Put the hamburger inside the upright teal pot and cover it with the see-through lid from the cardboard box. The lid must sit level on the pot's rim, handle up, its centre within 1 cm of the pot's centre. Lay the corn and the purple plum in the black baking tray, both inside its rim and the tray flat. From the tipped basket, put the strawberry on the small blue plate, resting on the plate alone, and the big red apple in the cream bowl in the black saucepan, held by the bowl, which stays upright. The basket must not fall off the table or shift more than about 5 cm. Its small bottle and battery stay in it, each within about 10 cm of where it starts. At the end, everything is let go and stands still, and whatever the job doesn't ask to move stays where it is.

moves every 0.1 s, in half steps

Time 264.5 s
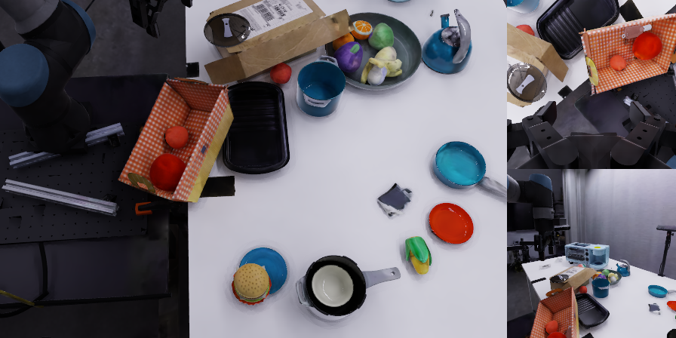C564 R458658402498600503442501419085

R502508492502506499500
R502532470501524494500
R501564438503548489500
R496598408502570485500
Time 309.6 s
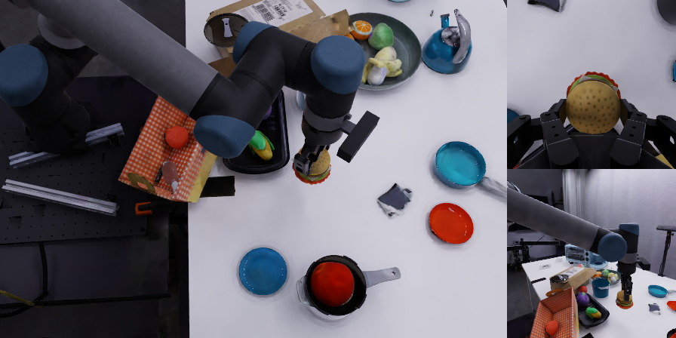C564 R527701352500600500441500419060

R553472727500442500490
R545476699500450500490
R522480682501454502490
R511478680501456502490
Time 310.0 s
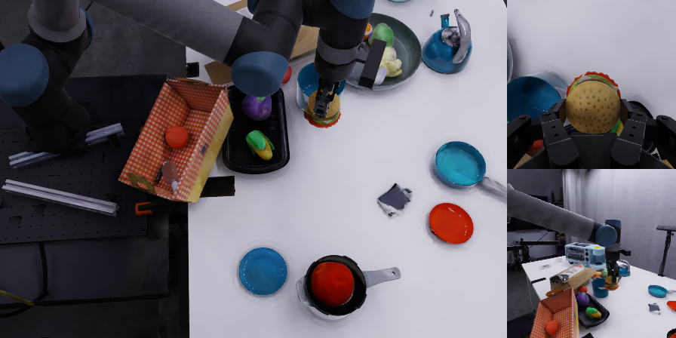C564 R534695390500600500471500404060

R507474711500448500490
R498486631500468500490
R498498558500484500490
R501500513
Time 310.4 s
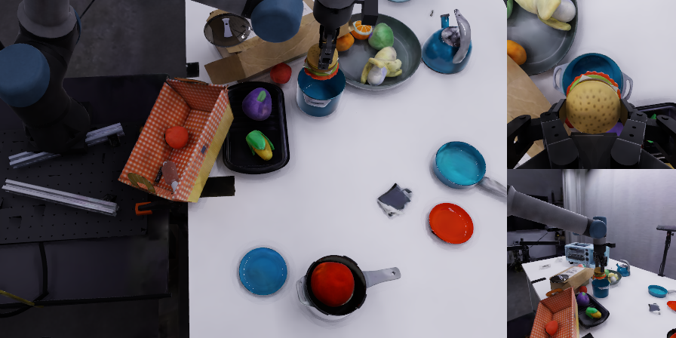C564 R534693412500600500490500401060

hold
hold
R500504500
R500504500
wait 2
R502514499
R504526500
R506534499
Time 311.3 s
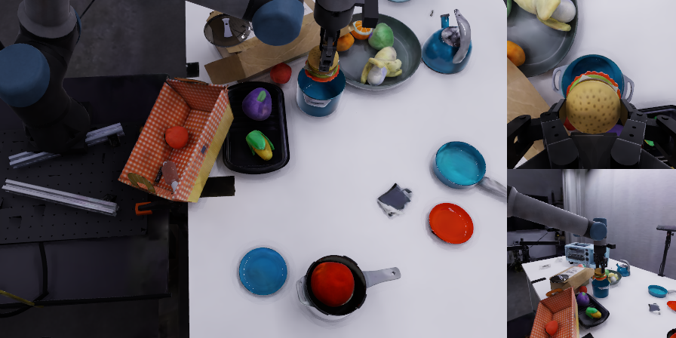C564 R535695412500600500490500400060

R504526500
R502526499
R500530500
R500538500
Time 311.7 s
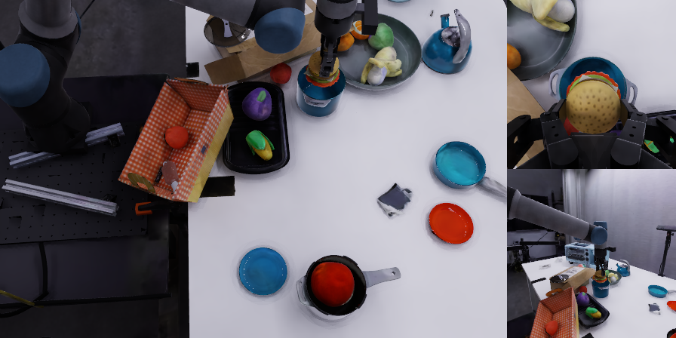C564 R536700412500600500490500400060

R500528500
R500528500
R500530500
R499538498
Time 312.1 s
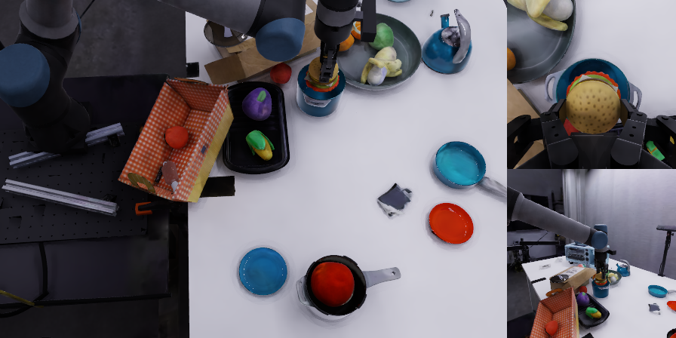C564 R536704412500600500490500400060

R497526499
R497526499
R498530501
R498538501
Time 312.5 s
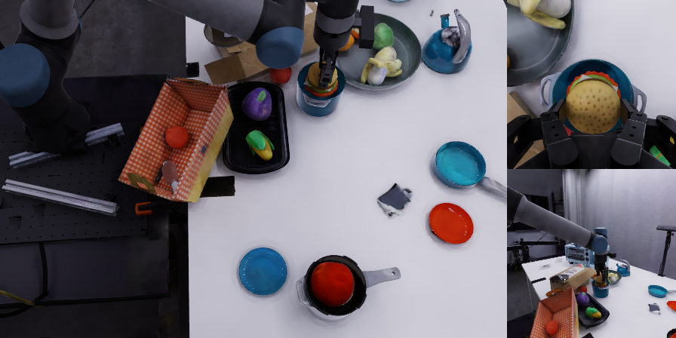C564 R536709412500600500490500400060

R497536499
R497536499
R497536499
R497538499
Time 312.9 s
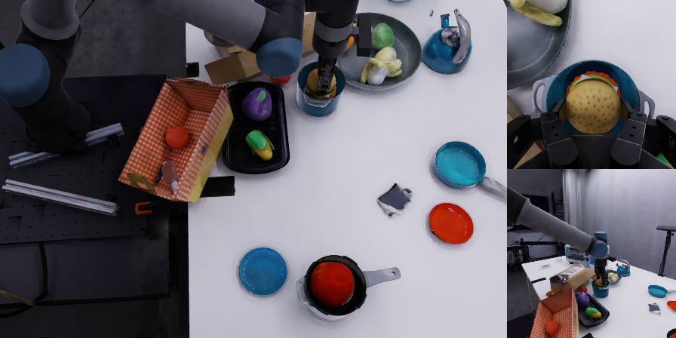C564 R536715412500600500490500400060

R497536499
R497528499
R497520499
R496512500501502502514
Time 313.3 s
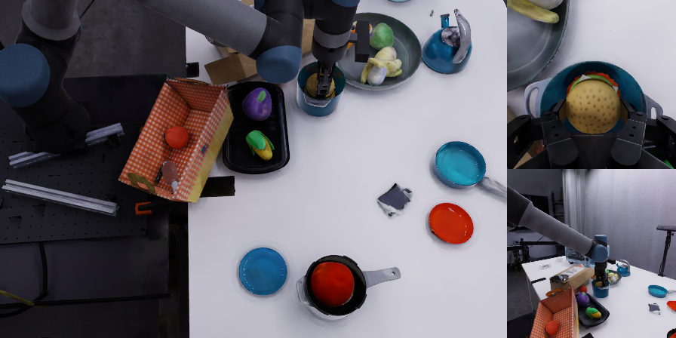C564 R536718412500600500490500400060

R496508500501502502511
R497506499500500500511
R497504499500500500507
R497504499
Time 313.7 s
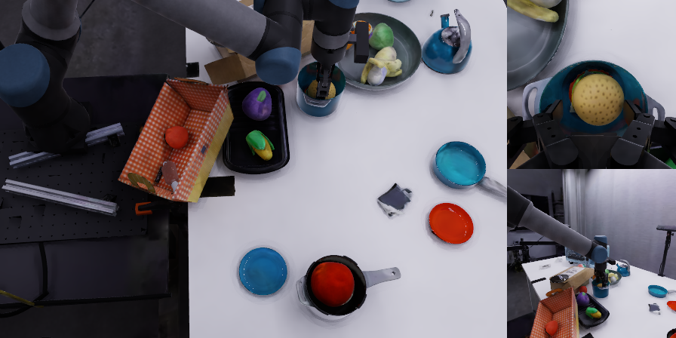C564 R536719412500600500490500400070

hold
hold
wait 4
R499466498
R499432498
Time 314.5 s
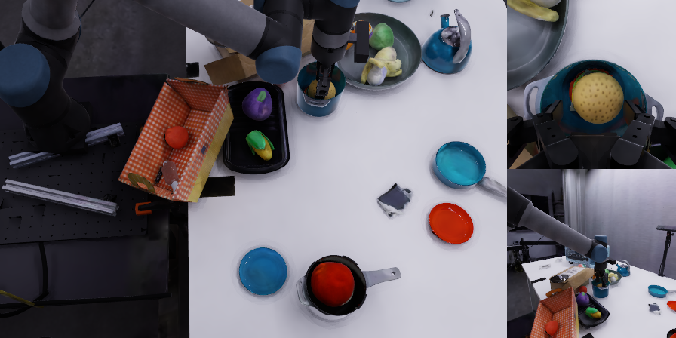C564 R536717412500600500490500401070

R500404500
R502400499
R503432501
R503466501
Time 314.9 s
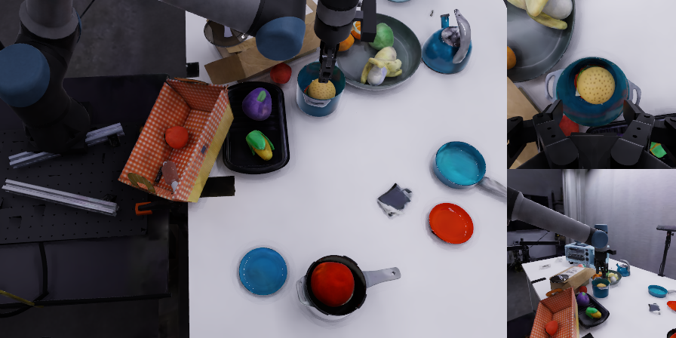C564 R536703412499600500490500401070

R503492501
R502492499
R502492499
R502494499
R503496501
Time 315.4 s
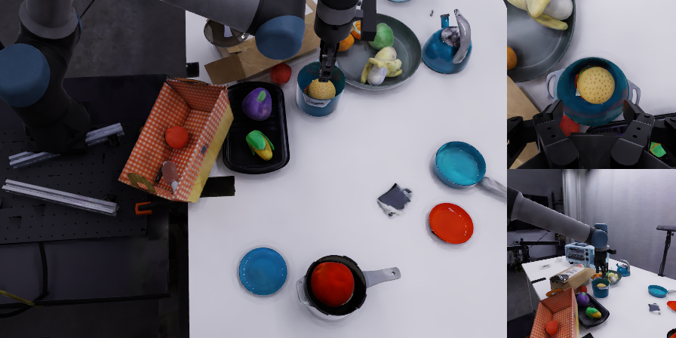C564 R536702412500600500490500401070

hold
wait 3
R497498502500498500500
R493496507498492501500
R482492513498482501500
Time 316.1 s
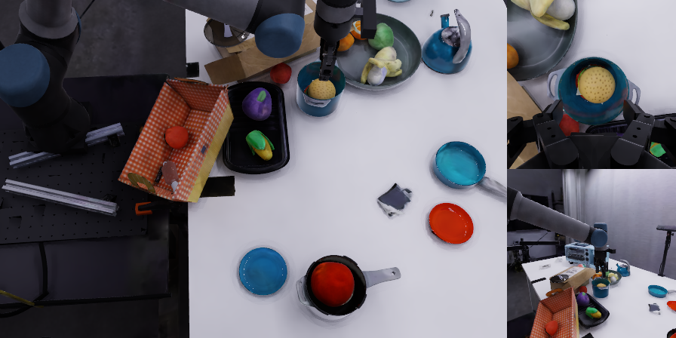C564 R535701413500600500493500400070

R472490523498472501500
R463486531500464500500
R454484536497456499500
R447482540497450499500
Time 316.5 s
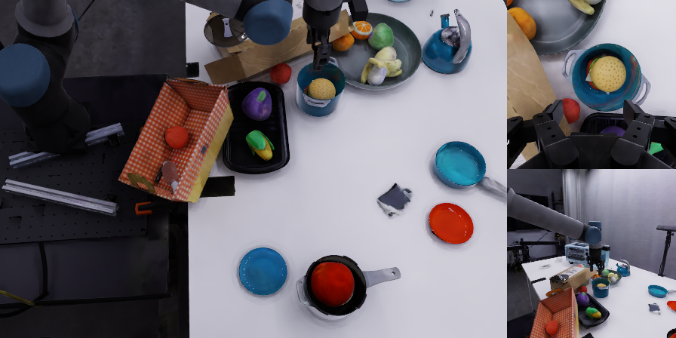C564 R530699417500600499512499401070

R439482543497444499500
R434482546498438501500
R430482546498434501500
R425482547497432502500
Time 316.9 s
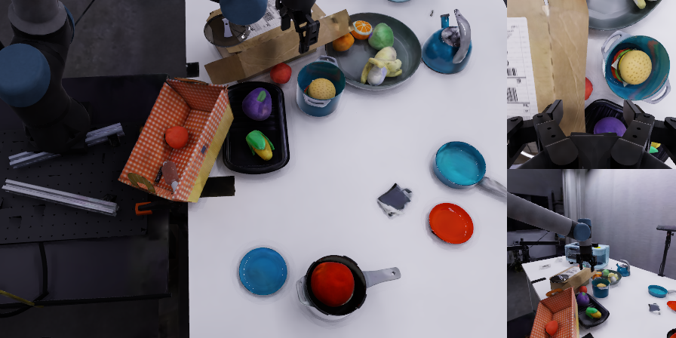C564 R519695425501600498548498412070

R422484544497430502500
R418486542497430502500
R418490539497430502500
R419492537497430502500
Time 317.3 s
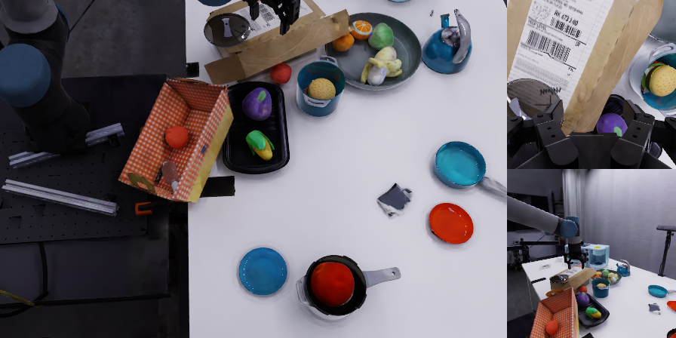C564 R503692434502600497584497446070

R421494533497432502500
R424494529497436502500
R429496526496440500500
R434500523497444502500
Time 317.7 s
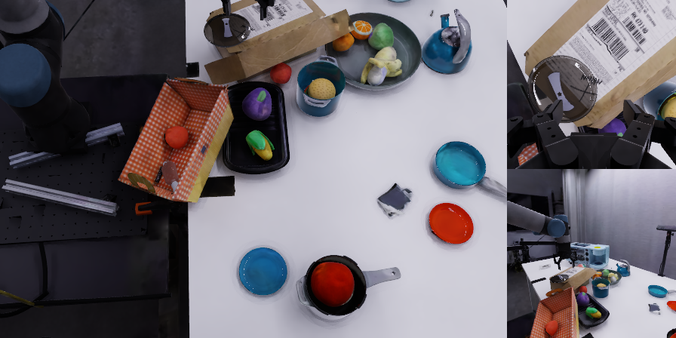C564 R491690439503600495598496479070

R441502518497450502500
R447502514497458502500
R455502512497466502500
R468504509498476501500
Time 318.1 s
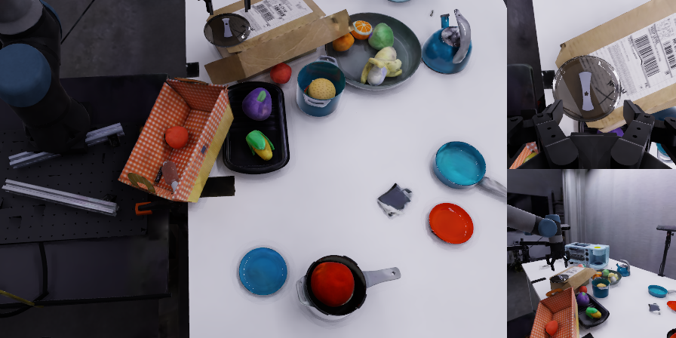C564 R481690442504600494600497509070

R480504506498484501500
R489504502498494501500
R496504500
R497506499
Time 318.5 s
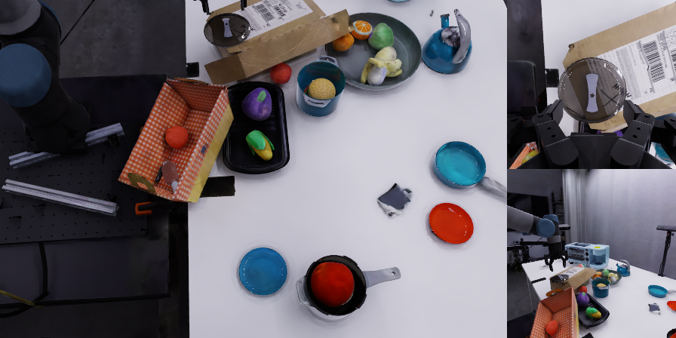C564 R480690442504600494599497514070

R497504499
R497504499
R497504499
R500504500
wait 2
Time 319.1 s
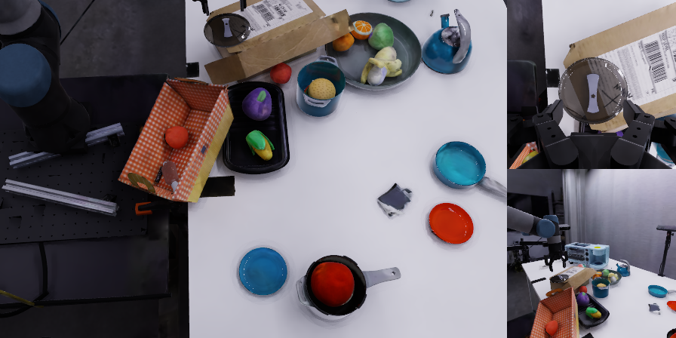C564 R480690442503600494599498514070

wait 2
R500512500
R500524500
R502534499
R502534499
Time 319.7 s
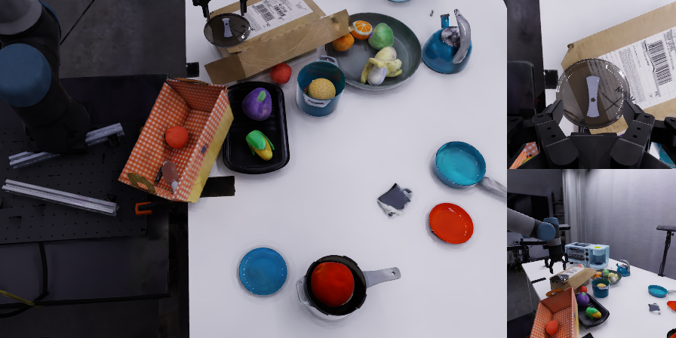C564 R480693442503600494599497514070

R502522499
R499520498
R501522497
R501524497
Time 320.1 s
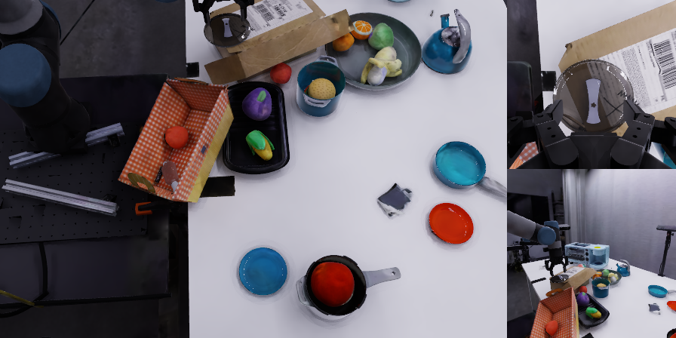C564 R480698442504600494599497514070

R501516497
R501508497
R501506497
R501504497500500500460
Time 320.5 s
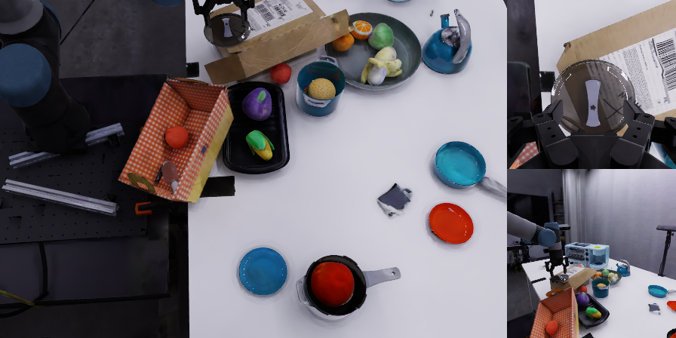C564 R480700442504600494599497514070

R499502498500500500460
R499500498500500500460
R500500500500500500460
R500500500500500500461
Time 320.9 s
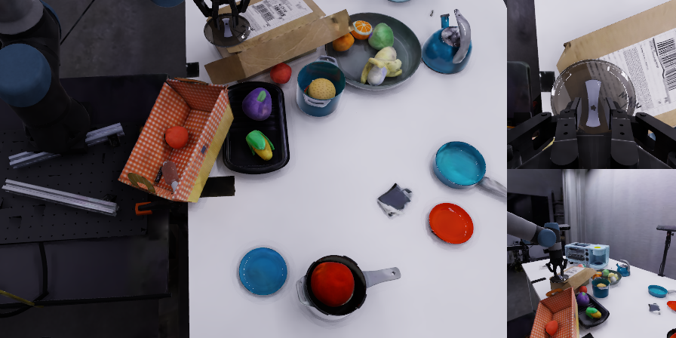C564 R480700442503600494599497514022

R500500500500500500471
R500500500500500500485
R500500500500500500488
R500500500500500500488
R500500500500500500488
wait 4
R500472500
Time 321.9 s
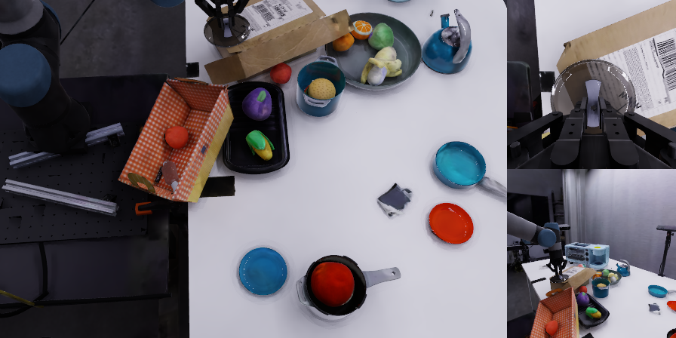C564 R480700442503600494599498514012

R498444501
R501422502
R501422502
R503450501
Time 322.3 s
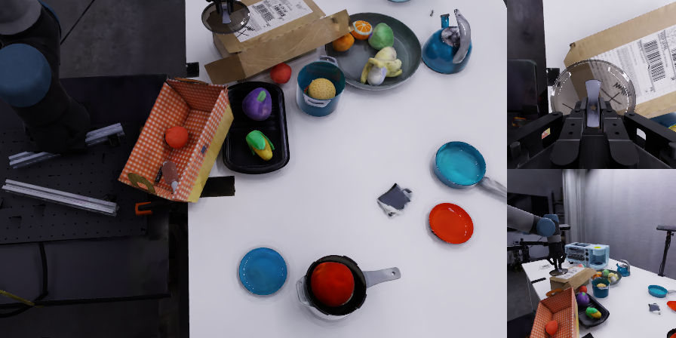C564 R480688442503600494599498514012

R501476502
hold
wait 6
R508500497500504500490
R530502491500516500490
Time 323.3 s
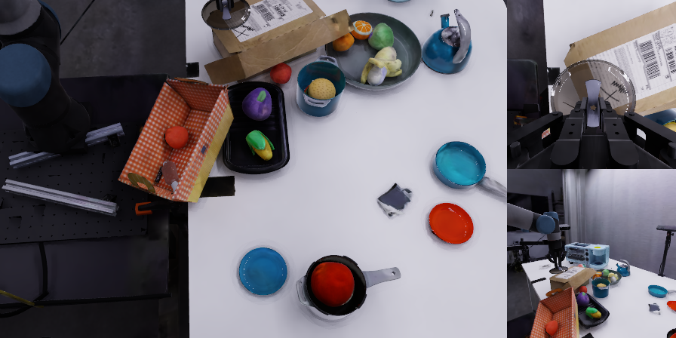C564 R481686442503600494599497512012

R561506481503534501490
R593514468504550500490
R615522454504564500490
R631530441504572500490
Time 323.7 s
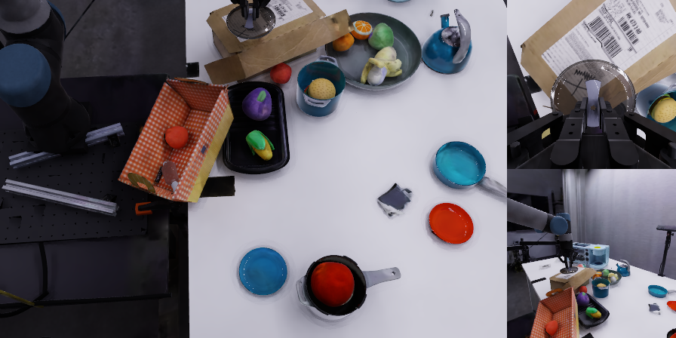C564 R494688437502600495599497486012

R638536430507578500490
R639544420507578500490
R631550415506578501490
R618552417506572501490
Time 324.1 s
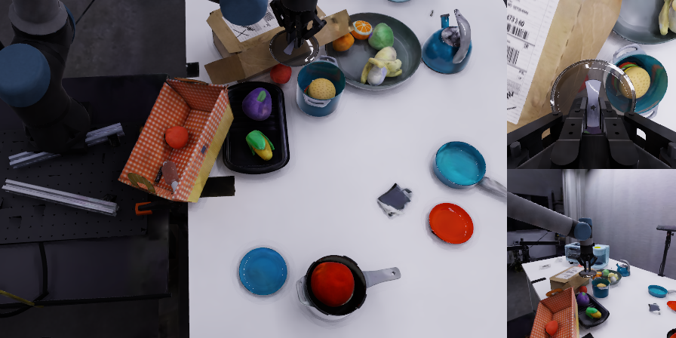C564 R519694423500600498580498441012

R599548424506562501490
R574542437506546501490
R545530460503530501490
R521518480501514502490
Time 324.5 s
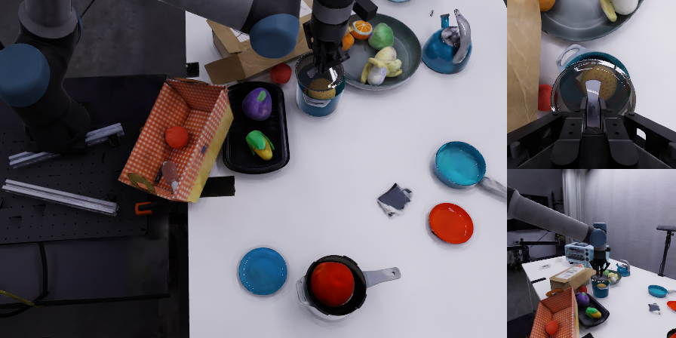C564 R534701411500600500557500418012

R506508494
R502506499
R502506499
R502506499
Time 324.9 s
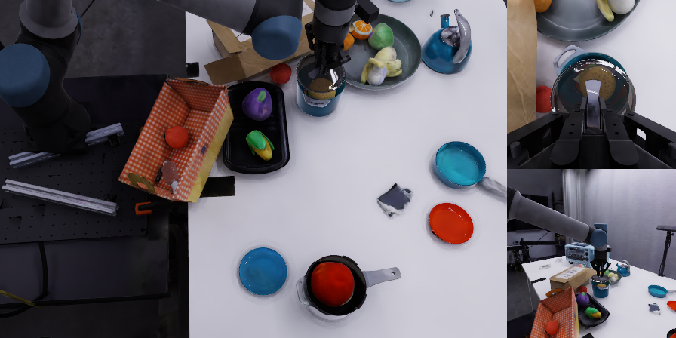C564 R534702411499600500556501417012

hold
hold
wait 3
R507508503
R511518507
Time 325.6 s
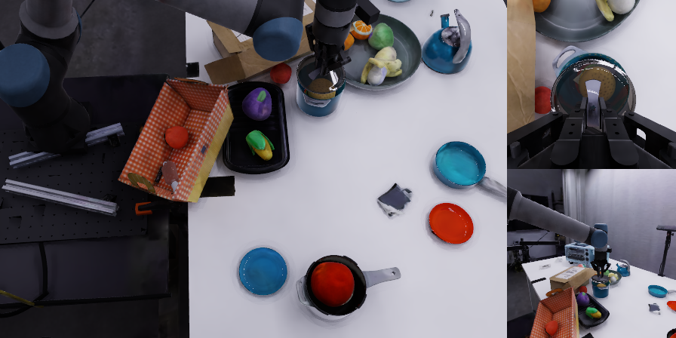C564 R535703411499600500556501417012

R510516508
R503514505
R501514502
R501520502
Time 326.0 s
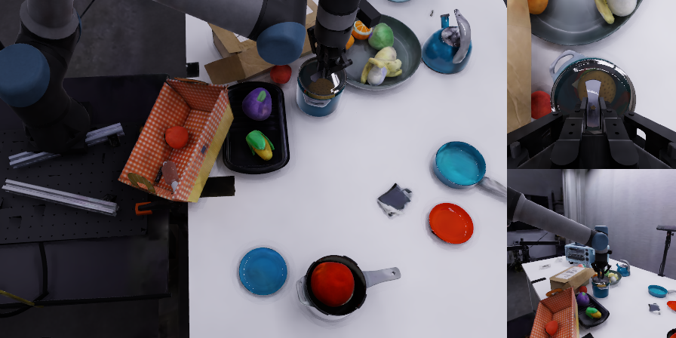C564 R536705412499600500556501417012

R499520503
R497518502
R497516502
R497514502
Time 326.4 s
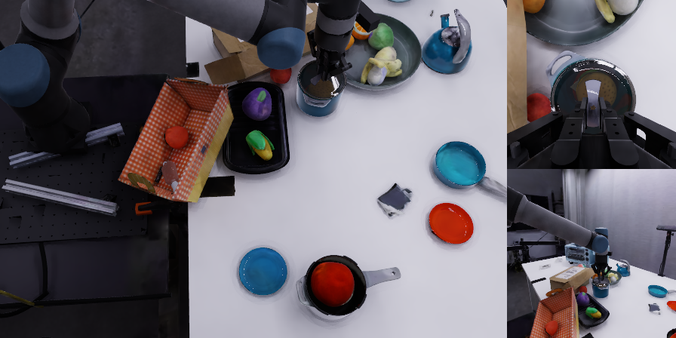C564 R536708412499600500556501417012

R497512502
R497510502
R497508502
R497506502500498500518
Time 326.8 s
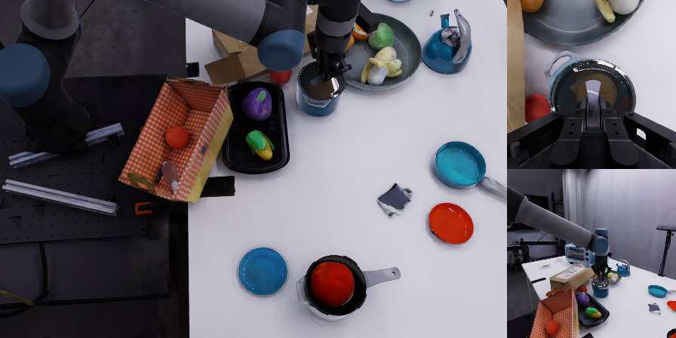C564 R536709412499600500556501417012

R497506502500498500518
R497504502500500500518
R497502502500500500510
hold
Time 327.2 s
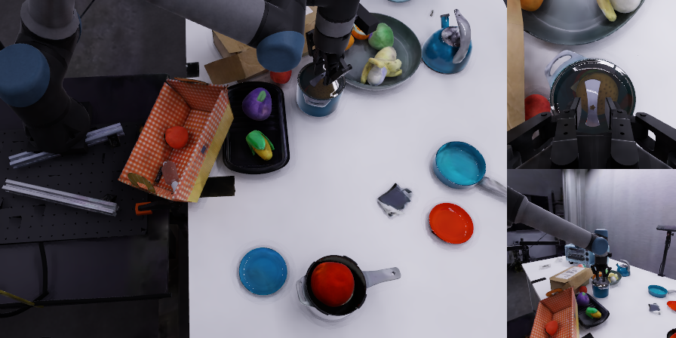C564 R536710412499600500556501417030

hold
hold
hold
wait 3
R500466500500500500540
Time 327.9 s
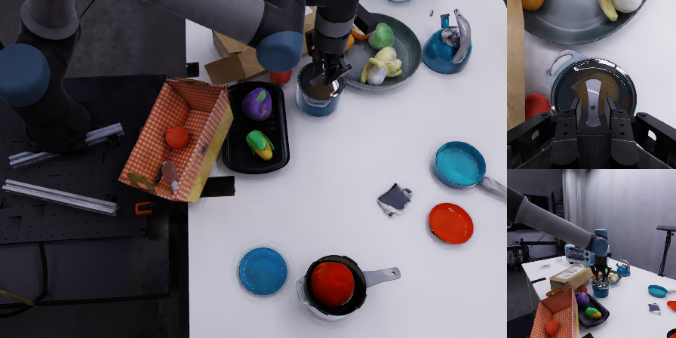C564 R536710412499600500556501417030

R500434500500500500540
R502408499500500500540
R502408499500500500529
R502440499500500500517
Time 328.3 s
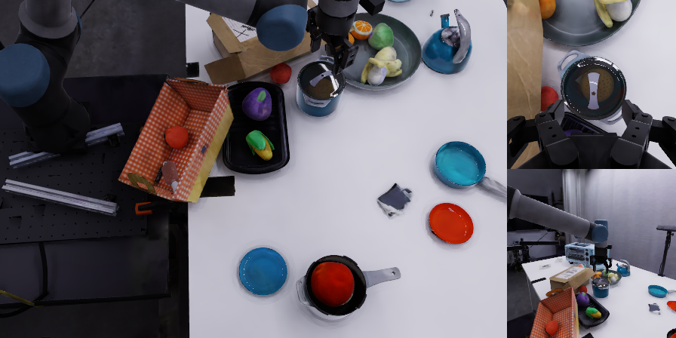C564 R536696412499600500556501417069

R502474499
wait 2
R496496493500502500500
R479488473502508499500
R450478446503516498500
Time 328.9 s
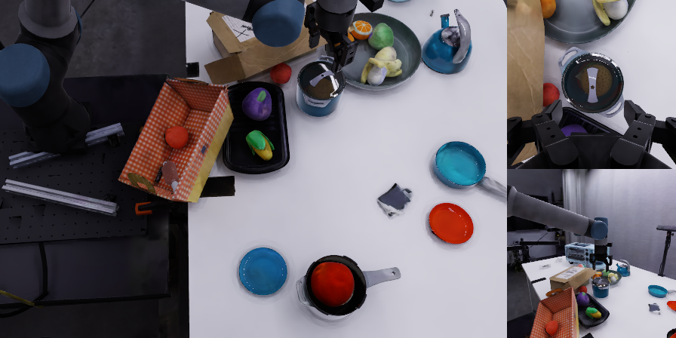C564 R535694411499600501555501417072

R421472420504526495500
R393470404504534495500
R370474398506540494500
R347480400506544494500
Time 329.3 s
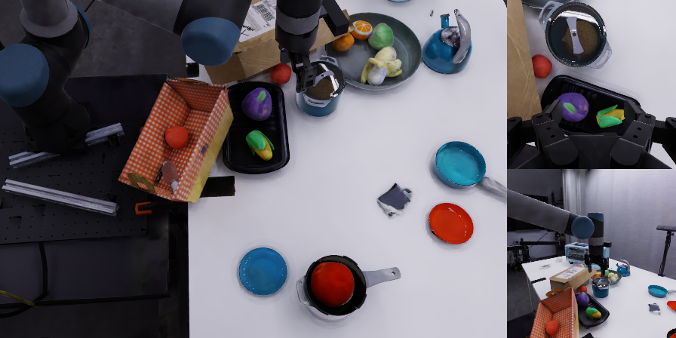C564 R517689395502600503538502408072

R333492411506546491500
R324508426506550491500
R324524445506550491500
R328542464505550492500
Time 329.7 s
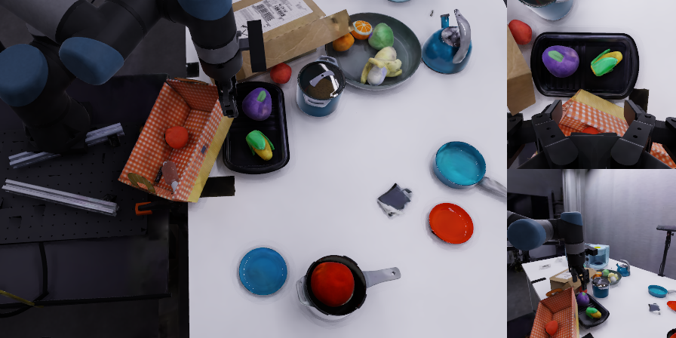C564 R481690380510599506505505400072

R342554481505548492500
R359566494505546492500
R380572504505542492500
R402572510504538491500
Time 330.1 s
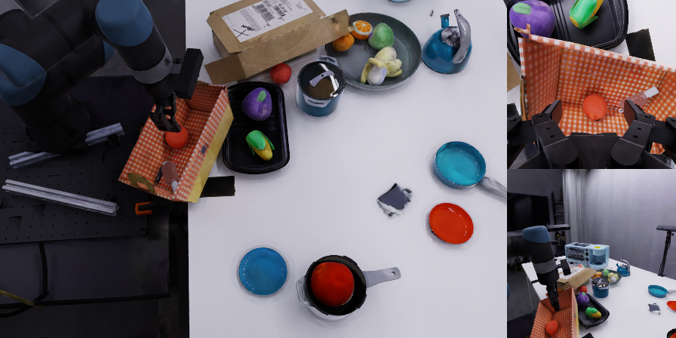C564 R456702380516599505478509403072

R425566512503532493500
R448552511501524494500
R469534507502514499500
R488516503502506499500
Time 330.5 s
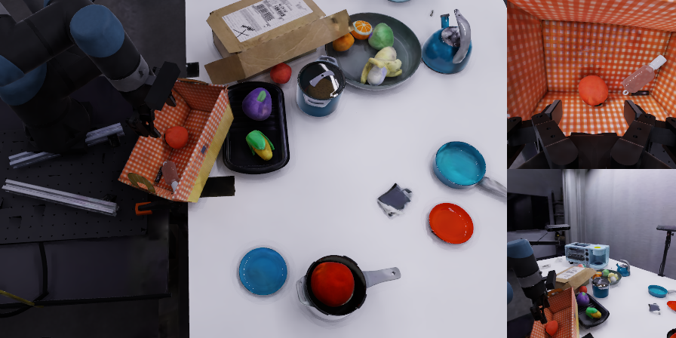C564 R447710381520598503465510407072

R497506499
hold
hold
hold
R503512501
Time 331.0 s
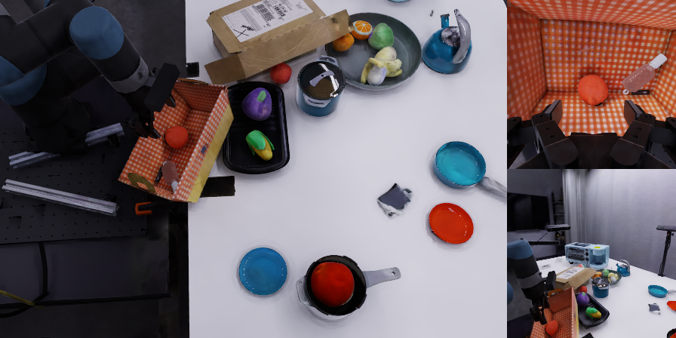C564 R447711381520598504465511407072

R506524501
R504526502
R503526501
R504526500
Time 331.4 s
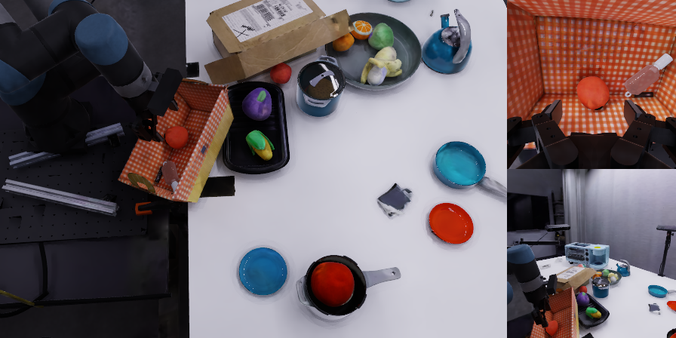C564 R448715381520598504465511407072

R506526501
R504526502
R504528502
R504524502
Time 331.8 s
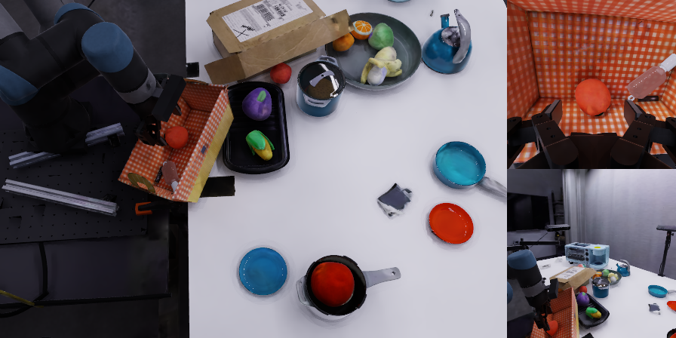C564 R449720382520598504465511407072

R504526502
R506528501
R506534501
R506532501
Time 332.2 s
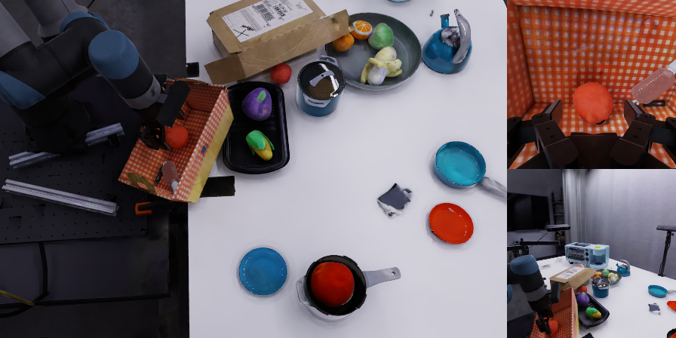C564 R450725382520598504465511407072

R503524501
R501516502
R501508502
R501506502
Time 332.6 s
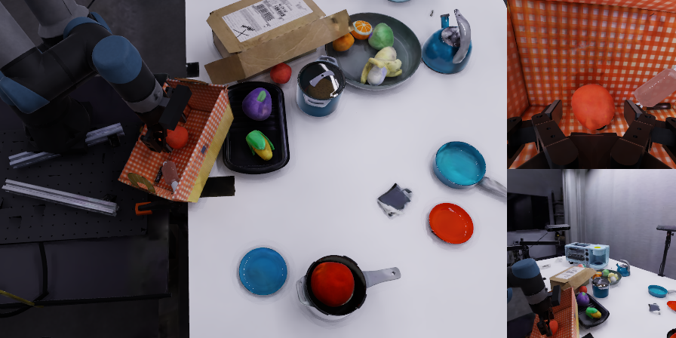C564 R450728382520598504465511407072

R500502500498500501460
R498502501498500501460
R498500501500500500460
R500500500500500500460
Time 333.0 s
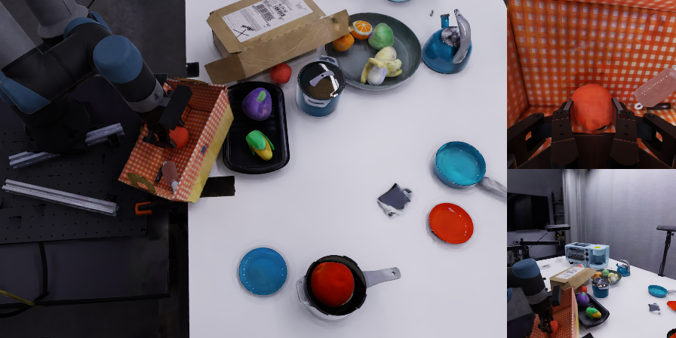C564 R450728382520598504464510407041

R500500500500500500460
R500500500500500500461
R500500500500500500461
R500500500500500500461
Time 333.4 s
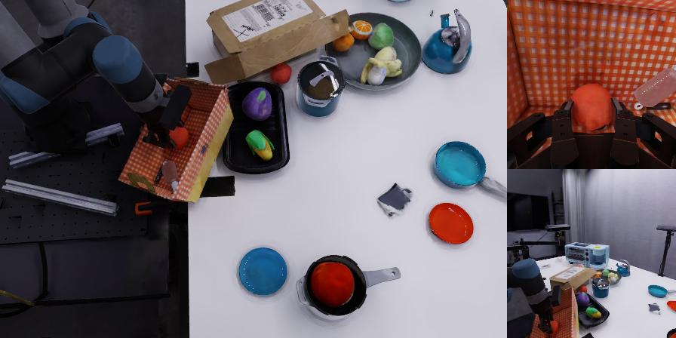C564 R450728382520598504464511407039

hold
hold
hold
hold
R494470499
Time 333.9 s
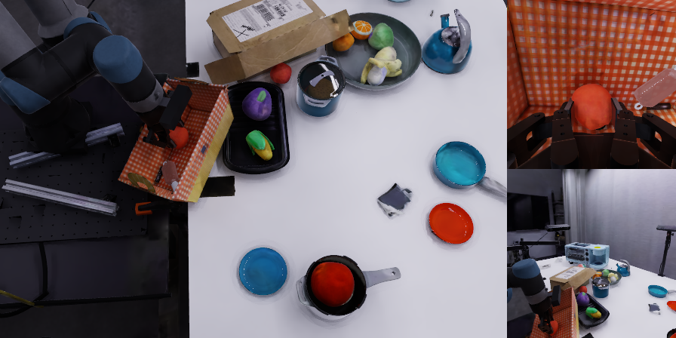C564 R450728382520598504464511407039

R487438499
R488400496
R493388497
R500378496
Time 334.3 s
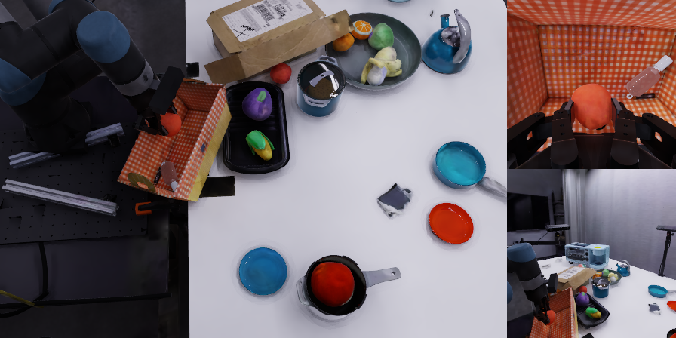C564 R448714382519598504464511407039

R501378497
R502392499
R502404499
R502444499
